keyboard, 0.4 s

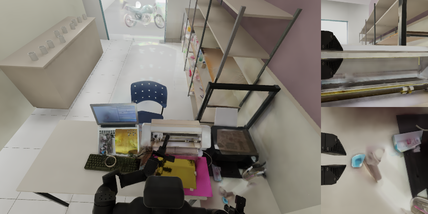R 508 1215 198, 14 88 45, 95 0 -31, 19. L 93 1067 668, 34 2 94, -1 100 -2, 14. Camera 1293, 2 73 69, 100 -3 0

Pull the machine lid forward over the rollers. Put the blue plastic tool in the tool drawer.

R> d10 f19 w31 i2 q1 z51 L> a1 f1 w20 z12
